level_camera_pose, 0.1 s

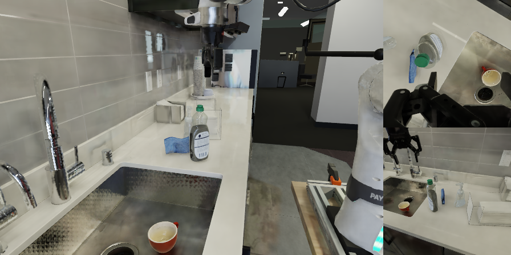R 66 89 827, 0 100 5, 22 5 -97, 83. Camera 427, 0 30 95, 100 0 0
R517522457500600505522505403083

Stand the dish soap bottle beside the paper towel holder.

R512527466500600504538503407083
